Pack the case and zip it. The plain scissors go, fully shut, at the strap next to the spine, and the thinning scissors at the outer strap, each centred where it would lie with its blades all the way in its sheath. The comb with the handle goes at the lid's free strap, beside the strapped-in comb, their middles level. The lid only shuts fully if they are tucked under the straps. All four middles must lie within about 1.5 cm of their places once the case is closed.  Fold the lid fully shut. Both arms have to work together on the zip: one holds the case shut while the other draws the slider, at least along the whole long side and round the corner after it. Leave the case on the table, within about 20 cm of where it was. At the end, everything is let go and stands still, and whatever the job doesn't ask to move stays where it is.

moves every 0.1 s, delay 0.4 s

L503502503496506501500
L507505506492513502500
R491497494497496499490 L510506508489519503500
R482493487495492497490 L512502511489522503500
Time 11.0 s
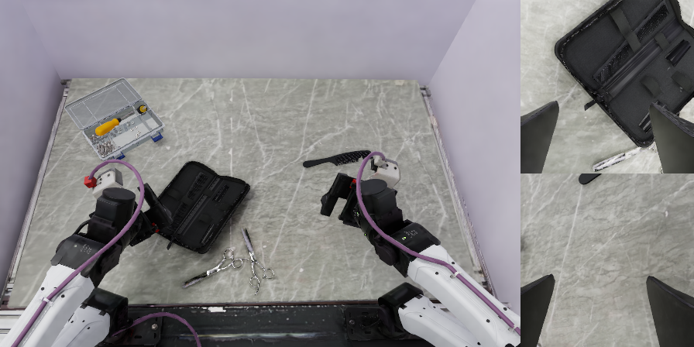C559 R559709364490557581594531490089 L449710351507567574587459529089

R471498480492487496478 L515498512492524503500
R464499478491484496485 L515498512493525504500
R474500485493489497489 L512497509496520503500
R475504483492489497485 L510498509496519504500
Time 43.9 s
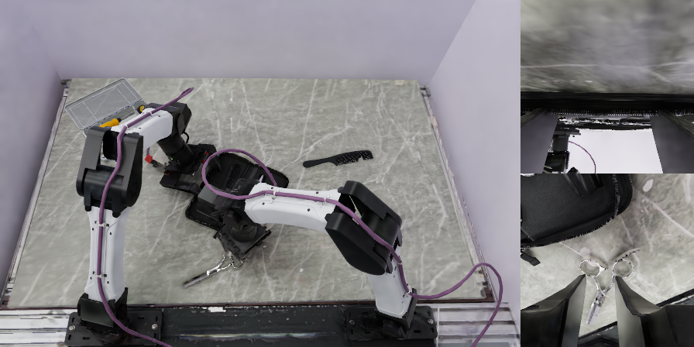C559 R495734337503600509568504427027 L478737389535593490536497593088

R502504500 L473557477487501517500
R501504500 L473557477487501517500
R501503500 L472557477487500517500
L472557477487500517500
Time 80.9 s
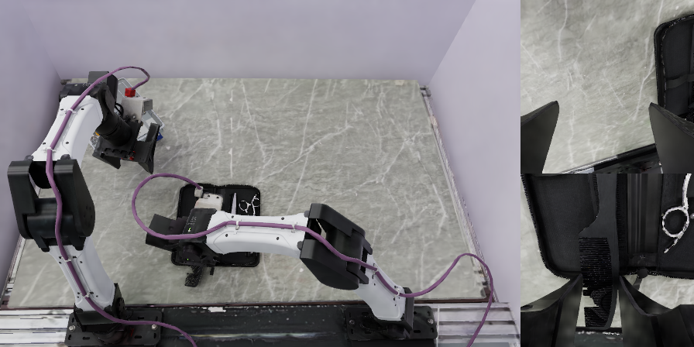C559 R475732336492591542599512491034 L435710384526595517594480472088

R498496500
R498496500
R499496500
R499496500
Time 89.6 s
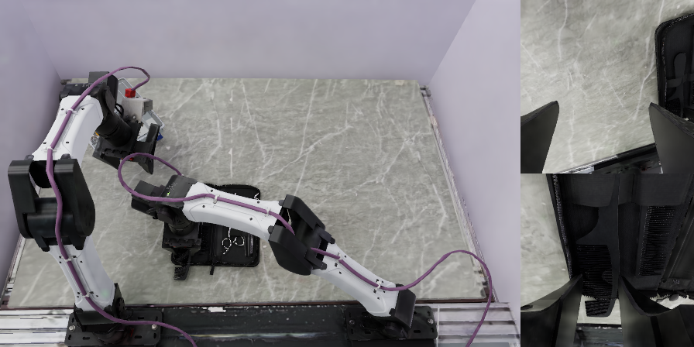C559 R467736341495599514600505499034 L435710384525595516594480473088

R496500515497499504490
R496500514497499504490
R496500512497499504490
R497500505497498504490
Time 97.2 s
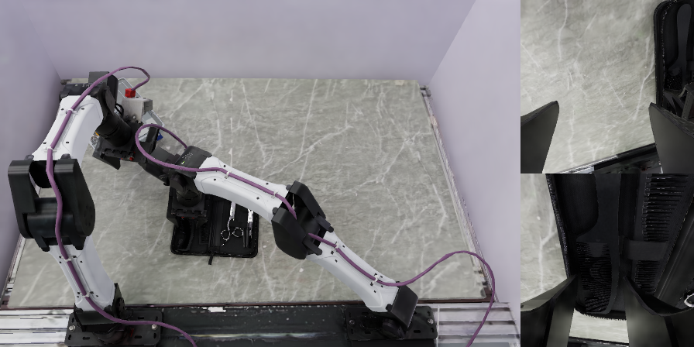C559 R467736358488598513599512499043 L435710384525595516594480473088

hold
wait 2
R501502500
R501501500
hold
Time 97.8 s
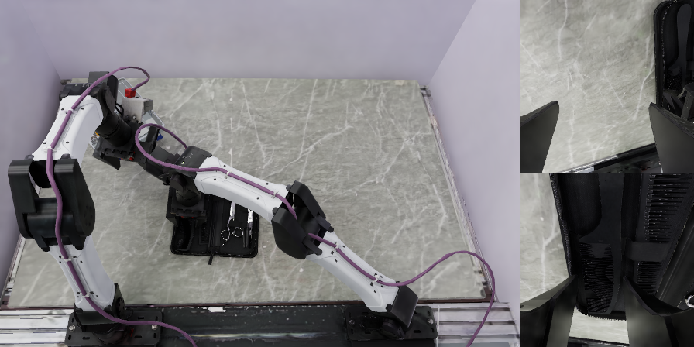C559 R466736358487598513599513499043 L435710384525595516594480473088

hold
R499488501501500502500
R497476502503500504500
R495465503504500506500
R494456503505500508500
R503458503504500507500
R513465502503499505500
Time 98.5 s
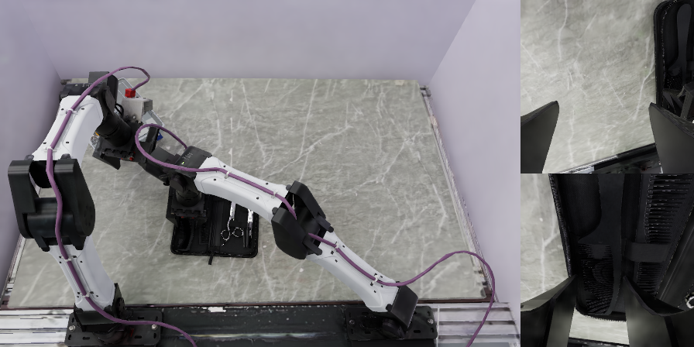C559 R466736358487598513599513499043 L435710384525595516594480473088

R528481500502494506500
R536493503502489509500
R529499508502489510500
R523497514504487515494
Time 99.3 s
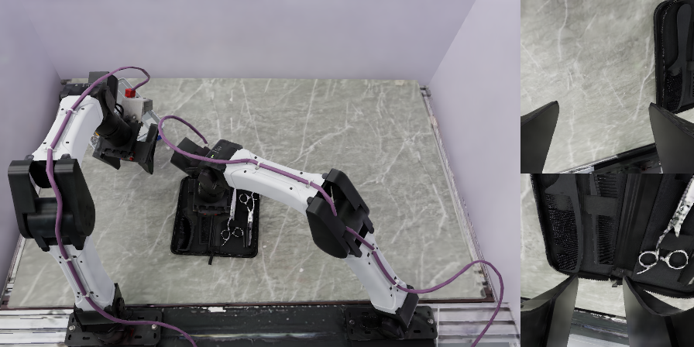C559 R479724356479597513598521506042 L435710384525595516594480473088

R521500507503484515483 L530517472497492501500
R515500506502487512500 L526509479499493501500
R516500506502487512487 L526504484502493501500
R518500505502487513487 L525505486503491501500
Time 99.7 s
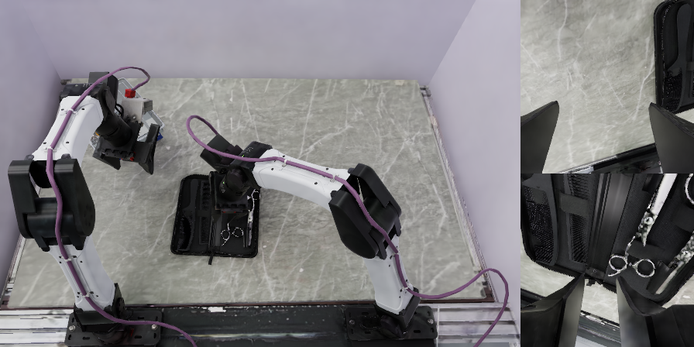C559 R488726357467594510594531517022 L435711383525596515594479474088

R527503501501486513493 L529512478501491502500
R521500503501488511500 L525509482501493501500
R519501504501488512500 L525509483501493501500
R518503502501486513500 L525509484502492501500
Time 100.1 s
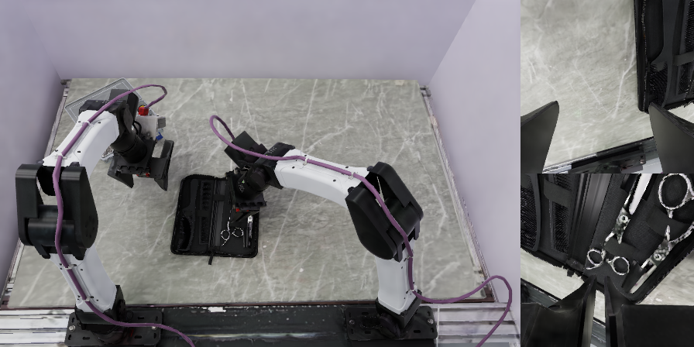C559 R496727358458590506588539526004 L444716374525596511595478480088

R526507499499485513500 L530513477501492501500
R521505500499488511500 L526509482501494500500
R513507501500490510500 L523512485501494500500
R506509500501491509500 L519514489502493500500
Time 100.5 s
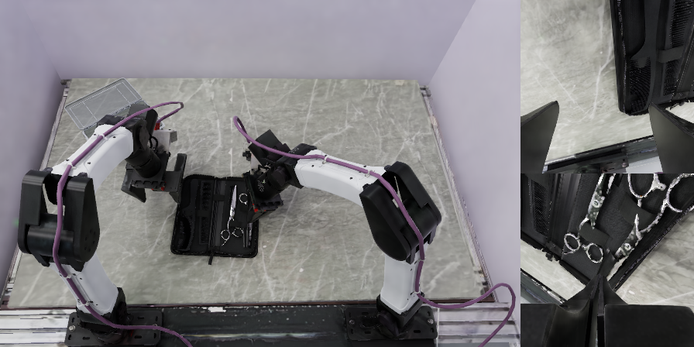C559 R504728358450587501582547533000 L452721367523597508596478485088

R505512498501492508500 L520517486502494500500
R504510500501495507500 L517513488502496500500
R502513502500496505500 L511512497503496500500
R500515502500497504500 L507511503504496500500
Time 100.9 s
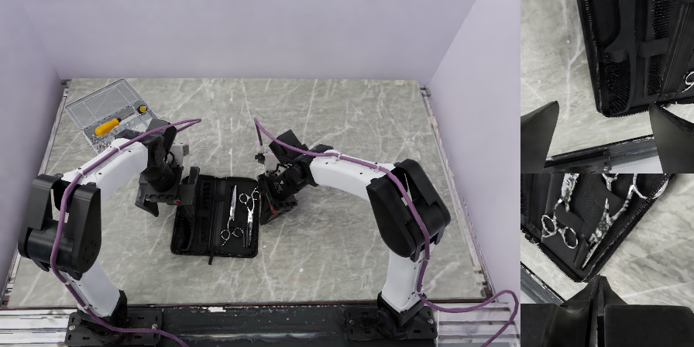C559 R511731358444583494575553539000 L460726360522597506597479490088

R499517502500498504500 L504513502504497500500
R500520500498499503500 L503514500503499500500
R498519500497499502500 L503514499
R495517501497499502500 L503512500
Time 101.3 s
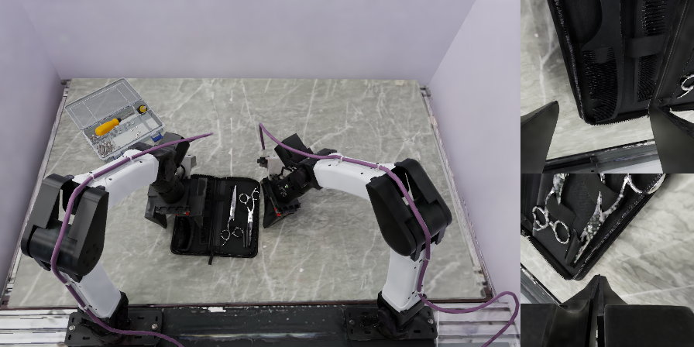C559 R513733358442581494572555543000 L465730356522597506597478493088

R494515500497499502500 L503510500
R492513500497499502500 L502511499
R490512499497499502500 L502511498
R490511499497499502500 L501510497
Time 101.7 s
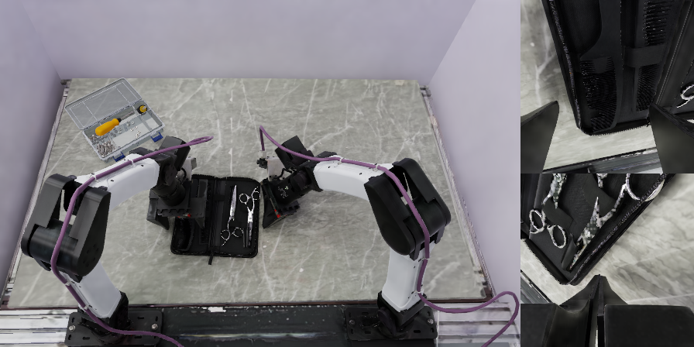C559 R513735358441581494571555544000 L465732356523597508597478493088

R492510499497500501500 L501509497
R492509499497500501500 L500507497
R493508499497500501500 L500506497
R493508500497500501500 L500506496
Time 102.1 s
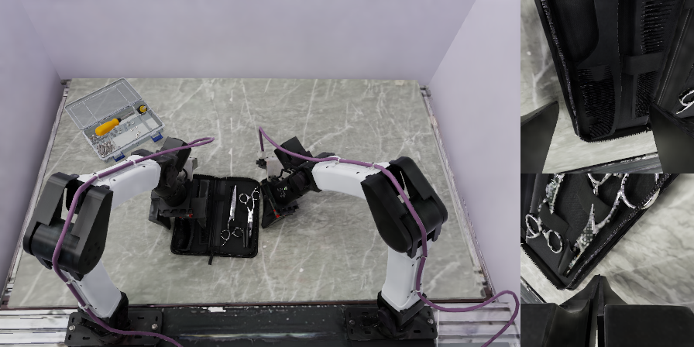C559 R512737359441580495571555544000 L466734357523597509597477493088

R494508500497500501500 L500506496
R494507500497500501500 L500505497
R495502500 L499505497
R497501501 L499505497
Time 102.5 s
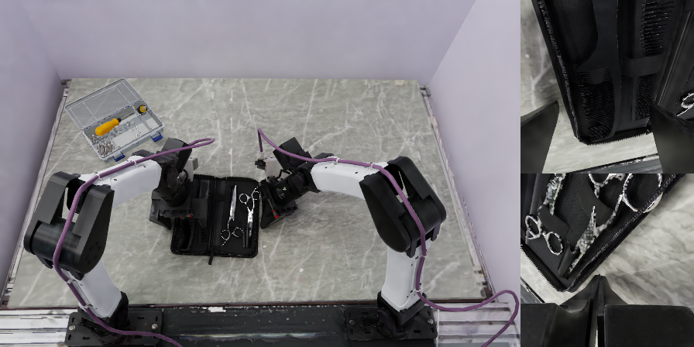C559 R511737358441580494571555544000 L466735357523597509597477493088

L499505497
L500505497
L500505497
L500505497
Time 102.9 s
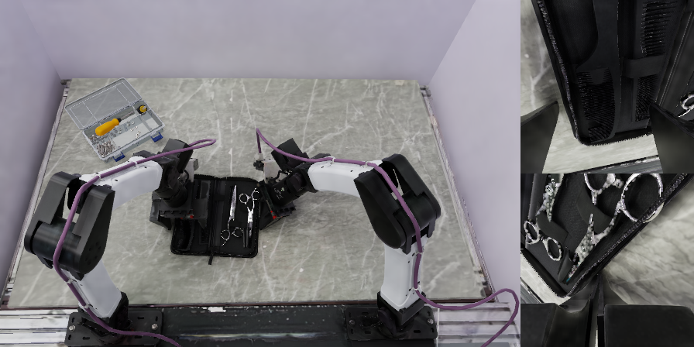C559 R510739358440580492570557543000 L466735357522597510597478493088

L500505497
R504488502500500499514 L499492497
R507474504500500499505 L498479497
R501472513500507494515 L499478498503499505479
R496474520500513490508 L501476501508498509479
R490478526501518486526 L504483506512497511461
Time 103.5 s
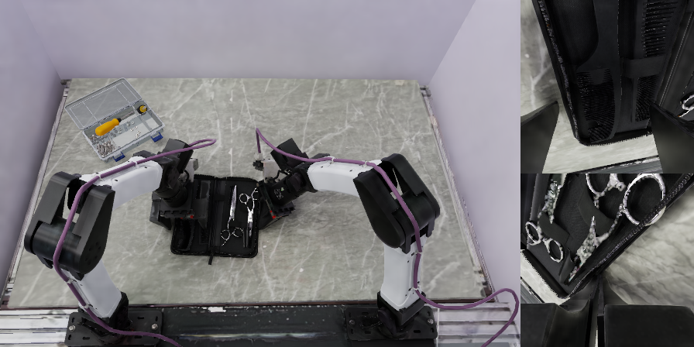C559 R510739358440579492570557542000 L466735357522597510597479493088

R488484528499522483517 L504490508513497512475
R488492527497524480527 L499494508510496509483
R492500524495525479517 L497495509508496506500
R501502516495521482511 L496494507506496503500
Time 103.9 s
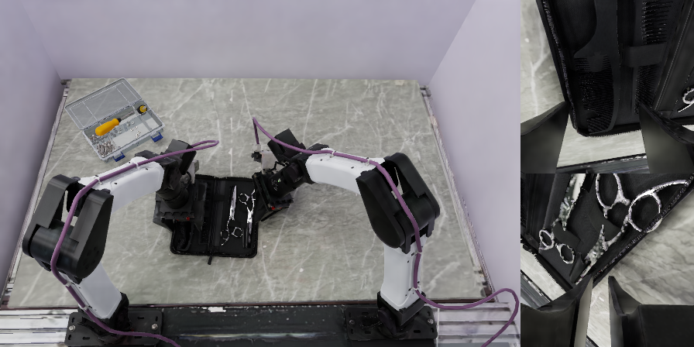C559 R507731365443582498575553538020 L467732355516598512598485492061

R504501513496519484516 L497494506505497501500
R506499512497517485516 L498494505504498500500
R502497513498515487511 L499493504504499500500
R502497511498514488500 L499493504503500500500
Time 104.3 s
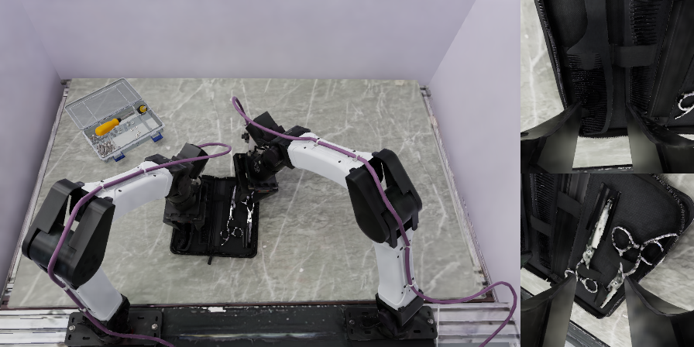C559 R499729374455589507588542524047 L467732356508598517600493493044

R506499505498511490500 L500494503
R508501504498509491508 L500497502
R509504503498508492508
R506505505499507493506
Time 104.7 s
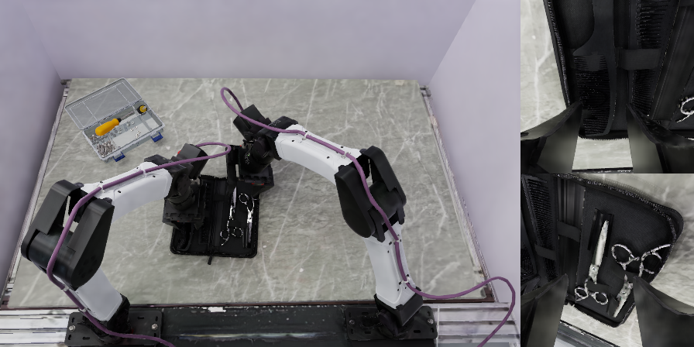C559 R498728377464593510593535513062 L467732357508598519600493494044

R505506505499507493500
R504505505500507493500
R505502504500505494500
R507500502500504495500
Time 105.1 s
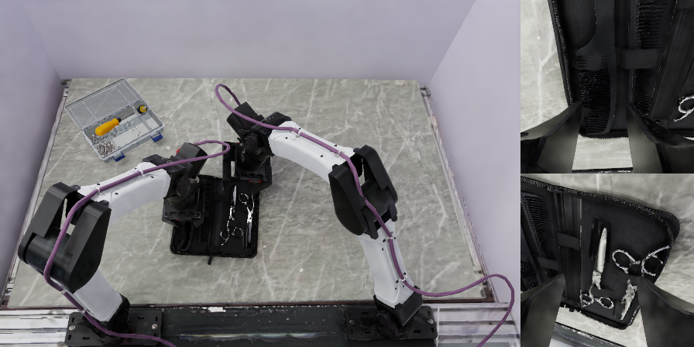C559 R497729379470595511595529505070 L467731357508598521600493495044

R508498501500503496500
R508497501500503496500
R508497501500503497500
R507497501501503497500
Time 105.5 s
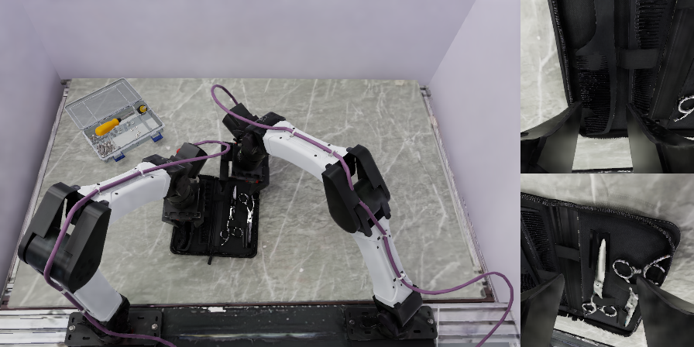C559 R496731380473596512596527502070 L467731357508598521600493495044

R507498501500502497500
R505498501 L499502498
R504498500 L499502499
R501498501 L500501499
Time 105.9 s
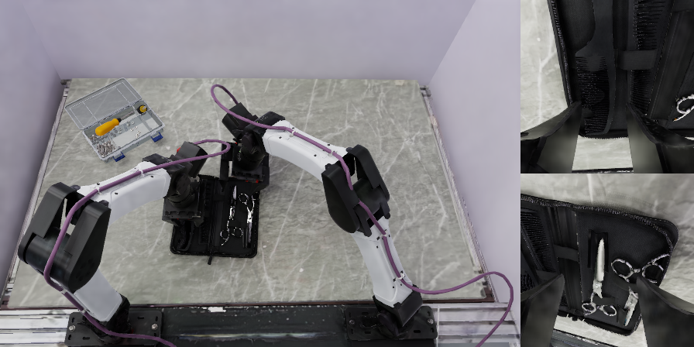C559 R497731380475596512597525501070 L467731358508597521600493495044

R500498501
R500498501
R499498501
R499498501
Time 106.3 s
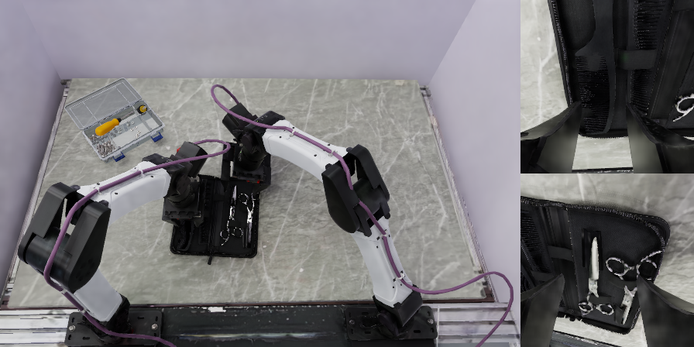C559 R498731380477597512597523500070 L467731358508597521600493495044

R498498501
R499498500
R499498500
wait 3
R500501500 L499502499
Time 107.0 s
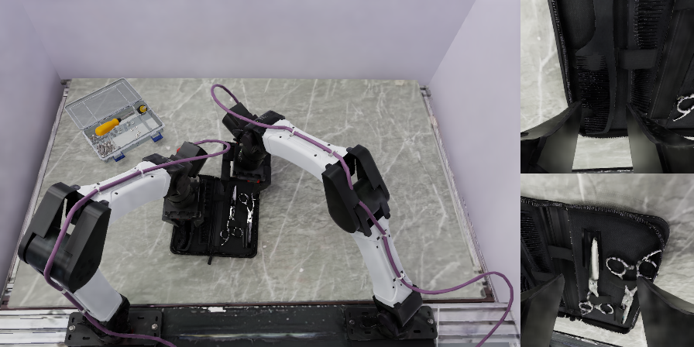C559 R498731380477597512597523500070 L467731357508598521600493494044

R501502501 L497504498499500500500
R502504501 L496506498498500501500
R502505501499500500500 L495507497
R502505500 L496507497
R502505500 L497504498
R502505500 L497504498
R501505500 L497504498
R502505500 L497504498
R501505500 L498504498
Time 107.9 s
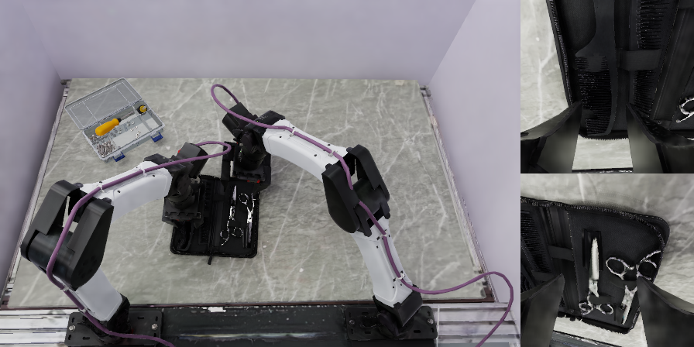C559 R498731380477597512597523500070 L466732357507598519600494493044

R501505500 L498504498
R502505500 L498503498
R502505500 L498502499
R502505500
R502505499
R502505498
R501505498
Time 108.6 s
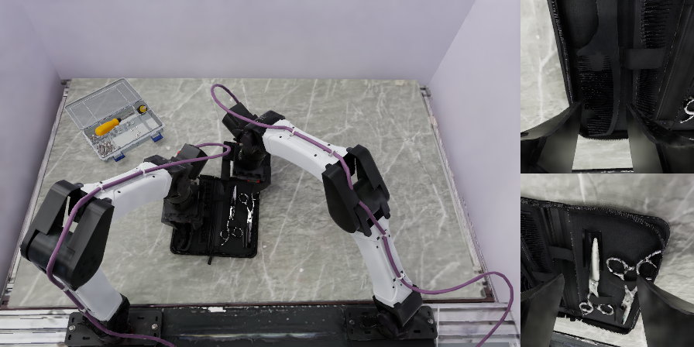C559 R498731380477597512597523500070 L466733356506598518600495494044

R501503498
hold
hold
hold
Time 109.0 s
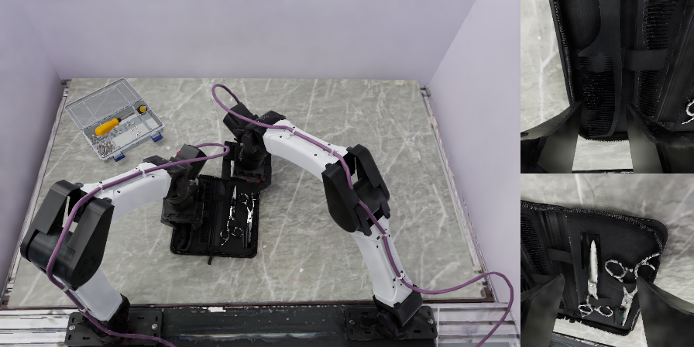C559 R499732380478597512597523499070 L466733356507598519600494494044

hold
R499498500
hold
hold
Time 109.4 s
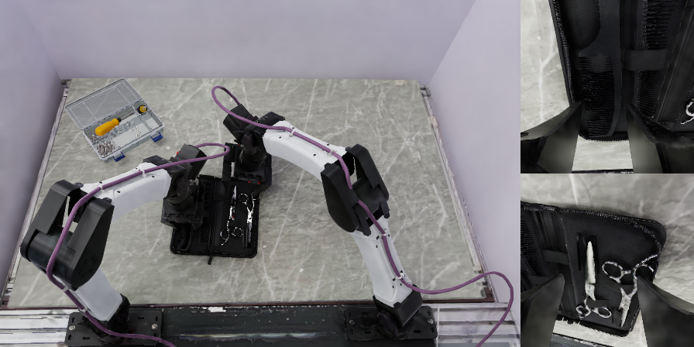C559 R499732380478597511598522499070 L466733356507598519600494494044

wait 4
R500502500 L500501500499500500500
R501505499500499499500 L500503499498500501500
R501508499499499498500 L499504498
R502511498498499498500 L499506498497500501500
R501510498 L499507497496500502500
R501509498 L498509497496500502500
R499505498 L498507497497500502500
R496503499 L499505498
R495503499 L499503499
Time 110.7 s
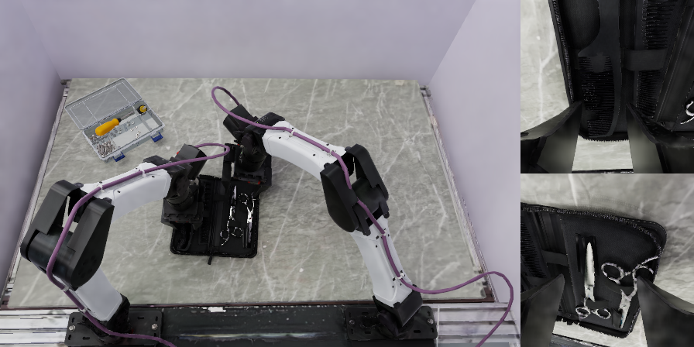C559 R499734380479597511598522499070 L466733356507598518600494494044

R493503499 L499504499
R491501500 L499503499
R490498501 L499503499
R491498501 L499503499
